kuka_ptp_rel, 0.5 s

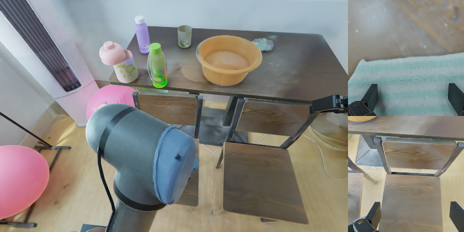R joints -73 -53 -113 -78 81 15, 367 -372 567, 46 -3 -89, -2 -100 2, 87. L joints -117 -132 -132 -3 113 -84, 377 77 8, 22 33 -92, 84 -54 0, 88. Camera 74 -9 923, 58 8 -81, 9 -100 -4

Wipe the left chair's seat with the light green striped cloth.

L: PTP_REL {A1 3.19, A2 -2.18, A3 -0.29, A4 9.27, A5 -2.00, A6 17.69}
